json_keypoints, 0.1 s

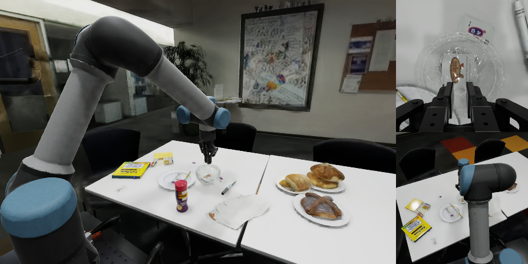R 647 4 117, 0 0 -100, -37 -93 0, 13. Camera -94 -457 527, 78 55 -29, 56 -83 -3
{"arm": {"points": [647.1, 4.3, 237.2, 653.0, 20.0, 117.2, 640.8, -11.2, 117.2]}}

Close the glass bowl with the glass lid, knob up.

{"arm": {"points": [647.3, 4.6, 237.1, 651.3, 15.6, 117.1, 642.7, -6.4, 117.1]}}
